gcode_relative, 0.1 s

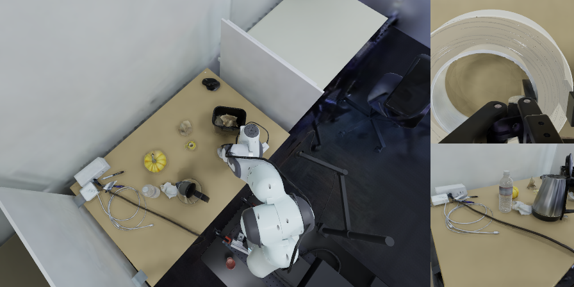R 390 -312 51, 0 1 -100, 9 100 1, 28. Camera 273 49 1300, 21 -22 -95, -75 -66 -1

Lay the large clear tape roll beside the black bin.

G91 G1 X0.4 Y-0.4 Z-3.6 A0.0 B0.0 C0.0 S0.2
